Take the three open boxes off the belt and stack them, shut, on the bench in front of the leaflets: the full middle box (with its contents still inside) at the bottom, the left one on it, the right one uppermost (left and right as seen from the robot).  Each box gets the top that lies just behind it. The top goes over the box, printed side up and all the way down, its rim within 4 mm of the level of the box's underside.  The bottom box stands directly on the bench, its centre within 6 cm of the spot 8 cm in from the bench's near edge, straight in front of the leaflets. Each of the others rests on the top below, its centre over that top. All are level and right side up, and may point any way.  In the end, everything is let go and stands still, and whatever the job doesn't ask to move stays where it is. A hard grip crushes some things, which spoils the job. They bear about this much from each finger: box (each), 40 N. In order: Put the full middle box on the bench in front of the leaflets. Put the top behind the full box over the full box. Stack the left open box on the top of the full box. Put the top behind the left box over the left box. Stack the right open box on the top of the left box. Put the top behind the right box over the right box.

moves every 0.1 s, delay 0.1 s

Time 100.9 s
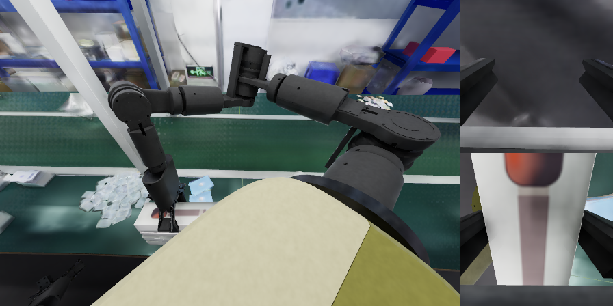C548 R464625290503598480500520598074e512555352 L338698264451569553572497570079e425640163 E458549

R500504497500500504500
R500503496
R500502494501500500500
R499502495504500500500
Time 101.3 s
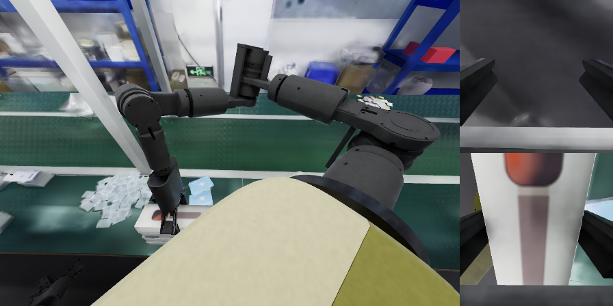C548 R465626289500598480501520598074e513556353 L338698264451569554572497570079e425640163 E458549

R500503496506500500500
R500505497508500500500
R500507498509499500500
R500510499509499500500
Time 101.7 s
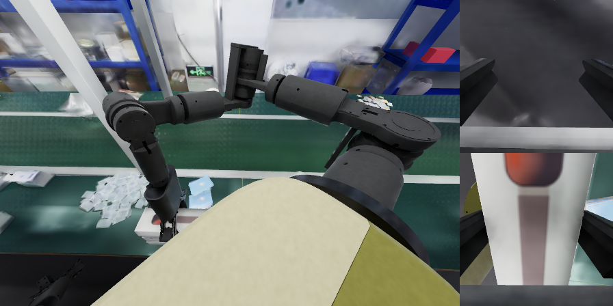C548 R465628287500600490500510600074e509554348 L338698264451569553572497570079e425640163 E458549

R500511500509500500500
R500508500507500500500
R500506500503499500500
R500507500
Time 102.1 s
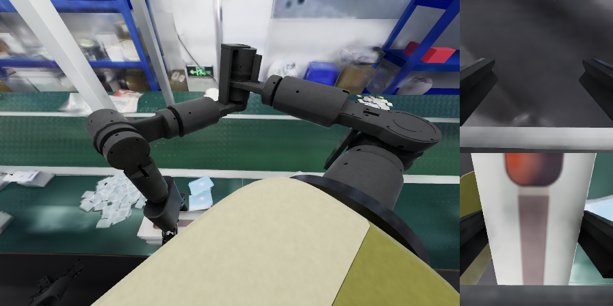C548 R465632287500600500500500600074e506553343 L338698264451569553572497570079e425640163 E458549

R500504500500500500514
R500501500500500500505
hold
hold
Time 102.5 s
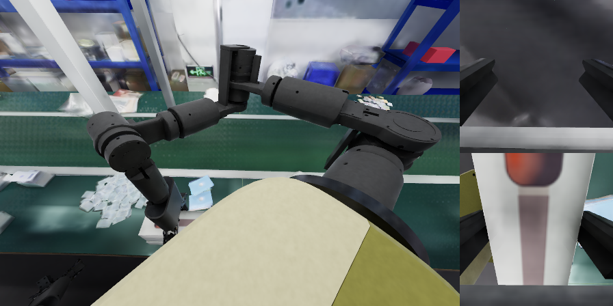C548 R465633288500600501500499600075e506553343 L338698264451569553572497570079e425640163 E458549

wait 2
R500494500
R500488500
R500486499
R500486500
R500486500
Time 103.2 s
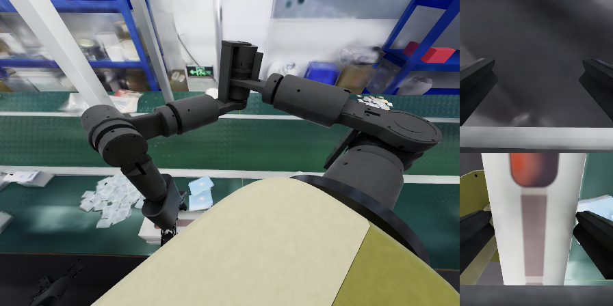C548 R465628287500600500500500600075e506551343 L338698264451569553572497570079e425640163 E458549

R500487500
R500493500
hold
hold
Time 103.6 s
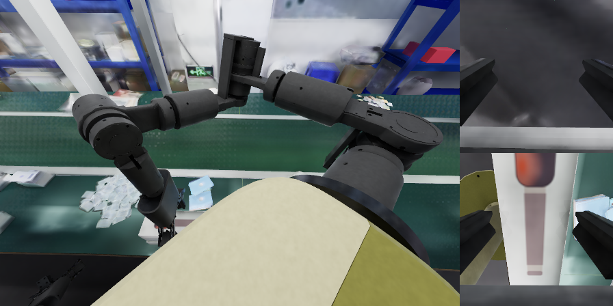C548 R465625287500600500500500600075e506549343 L338698264451569553572497570079e425640163 E458549

hold
R502494504e501500502
R506480513e504502507
R510465524e508504513
R512459533e510504516
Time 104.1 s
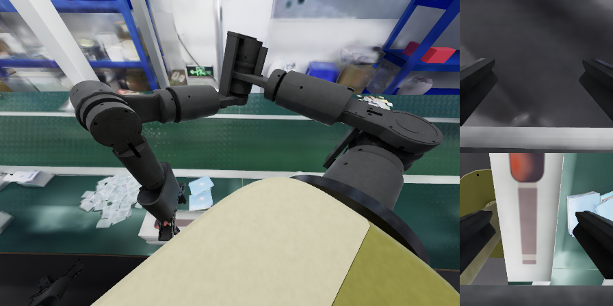C548 R467616292500600500500500600075e507549345 L338698264451569553572497570079e425640163 E458549

R513463534e510504515
R510475525e507503510
R504490510e503501504
R501499502
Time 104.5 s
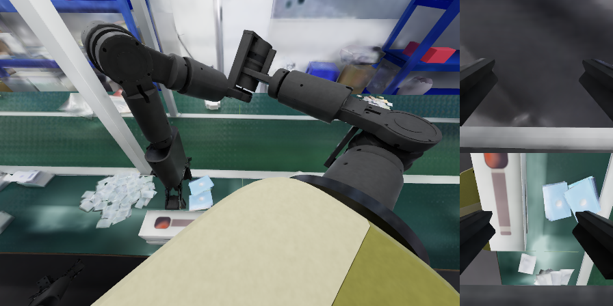C548 R471606303500600500501500600075e510550350 L338698264451569553572497570079e425640163 E458549

hold
hold
hold
hold
